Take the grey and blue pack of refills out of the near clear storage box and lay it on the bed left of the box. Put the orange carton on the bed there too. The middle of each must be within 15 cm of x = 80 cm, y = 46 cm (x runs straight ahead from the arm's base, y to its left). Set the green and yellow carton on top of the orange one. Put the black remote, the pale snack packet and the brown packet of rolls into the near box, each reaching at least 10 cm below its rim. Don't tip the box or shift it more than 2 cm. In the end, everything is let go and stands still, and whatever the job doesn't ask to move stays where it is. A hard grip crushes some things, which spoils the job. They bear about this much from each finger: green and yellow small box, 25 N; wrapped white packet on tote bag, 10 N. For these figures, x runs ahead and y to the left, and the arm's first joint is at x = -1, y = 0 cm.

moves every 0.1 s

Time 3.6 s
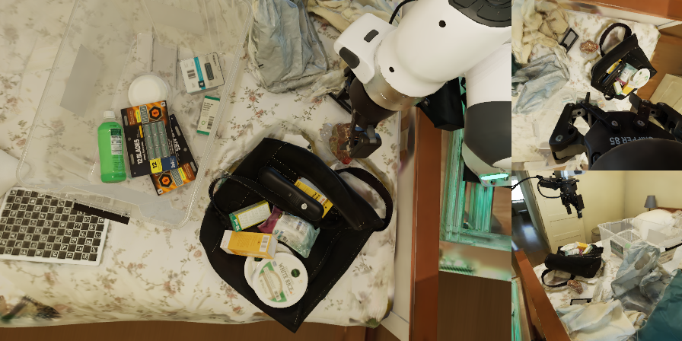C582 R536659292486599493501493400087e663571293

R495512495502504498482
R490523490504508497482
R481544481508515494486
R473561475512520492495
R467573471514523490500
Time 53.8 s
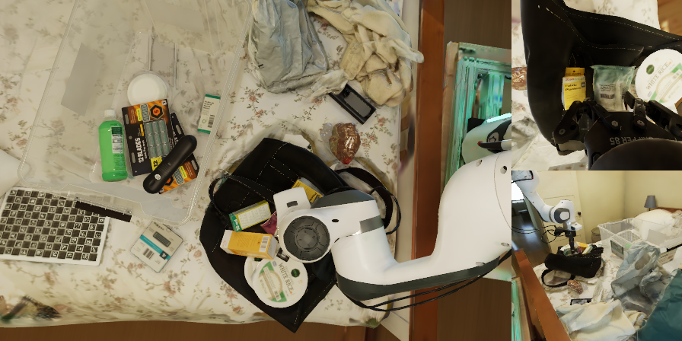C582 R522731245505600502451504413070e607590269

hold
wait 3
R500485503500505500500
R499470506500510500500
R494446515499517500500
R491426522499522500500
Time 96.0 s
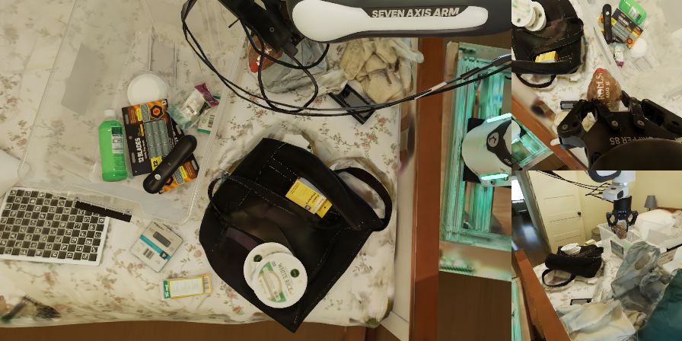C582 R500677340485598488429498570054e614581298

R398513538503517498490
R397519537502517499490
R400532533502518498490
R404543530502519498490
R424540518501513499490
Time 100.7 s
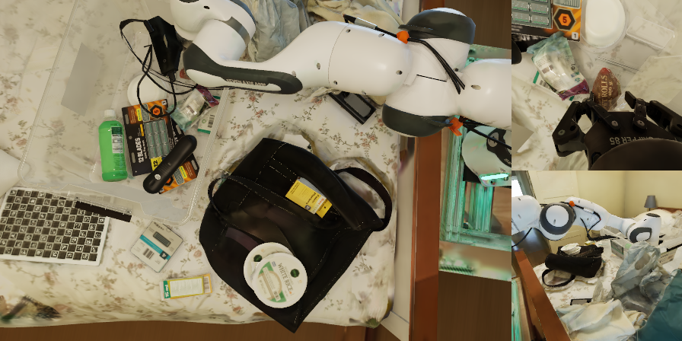C582 R458747358490599500469497595073e573653313

hold
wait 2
R499486502
R499473502
R500450500
R501433499
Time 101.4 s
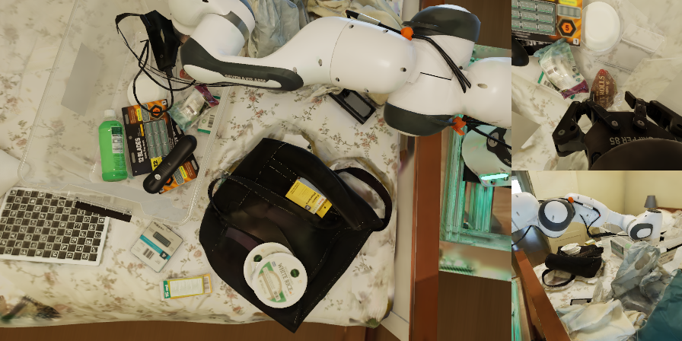C582 R457740359488599500469497595073e573649313

R503420495
R505414492
R508415492
R511417494
R515420495
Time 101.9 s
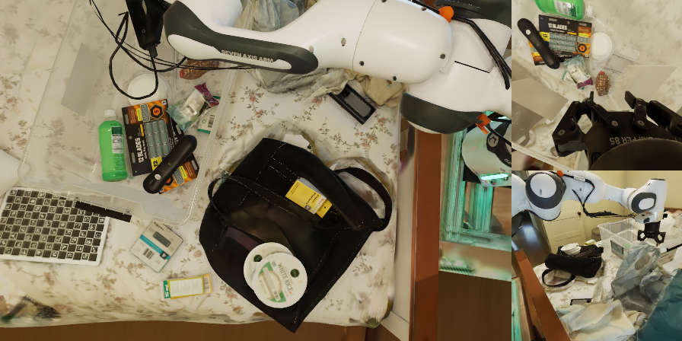C582 R457707355487599498468498595073e575631309

R518422496502501498500
R525427495502502498515
R531432494502502498515
R535444493502502498511
R537455493502502498500
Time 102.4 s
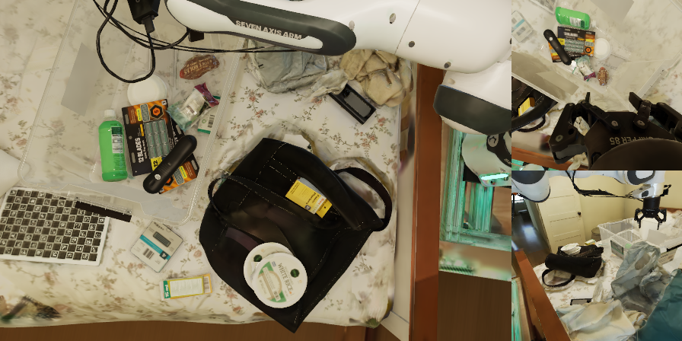C582 R464679353488599499469497595087e581613304

R533470494
R529480496
R519491499
R511497503
R504500506
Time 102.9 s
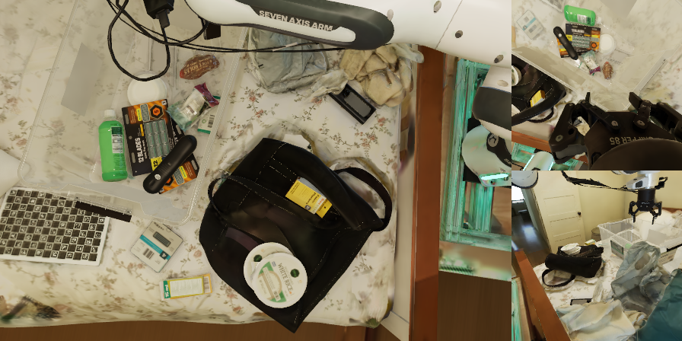C582 R472672349490599497469500595087e588603300

R500500508504500500500
R498499509504500501500
R496498507504500501500
R496498505
R497498502
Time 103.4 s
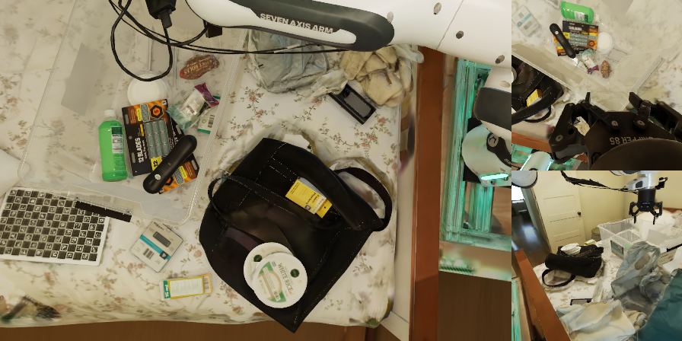C582 R473672351490599500469497595087e588603300

R498499501
hold
hold
hold
hold
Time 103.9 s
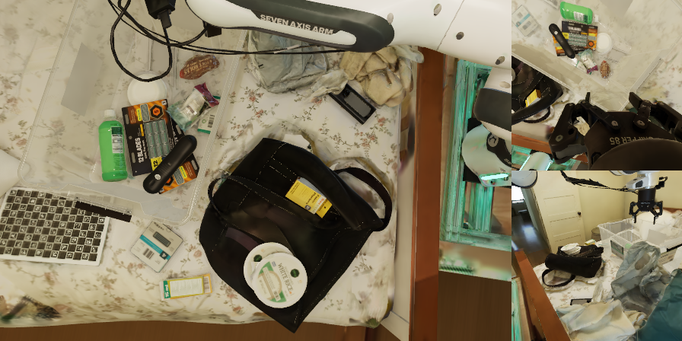C582 R472672351489599500469496595087e588603299

hold
hold
hold
hold
hold
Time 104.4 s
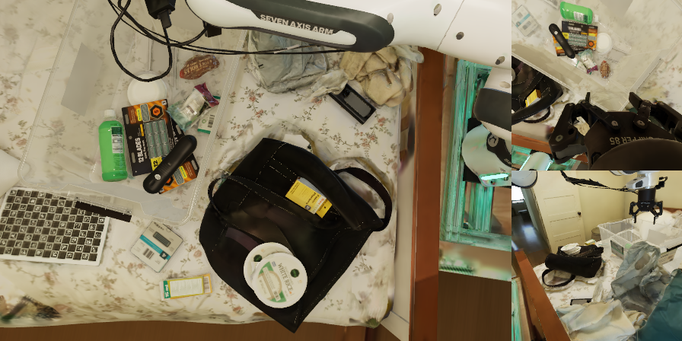C582 R472672351489599500469496595087e588603299

hold
hold
hold
hold
hold
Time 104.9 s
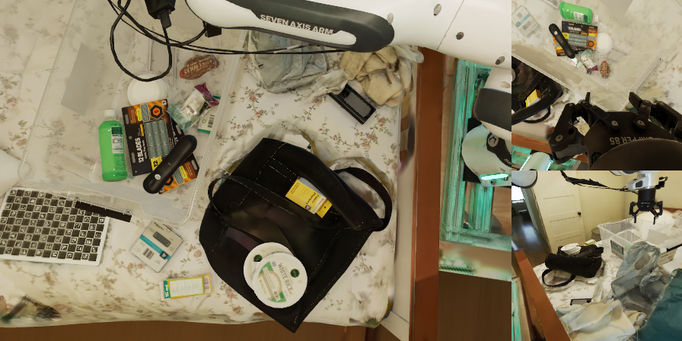C582 R472672351489599500469496595087e588603299

done
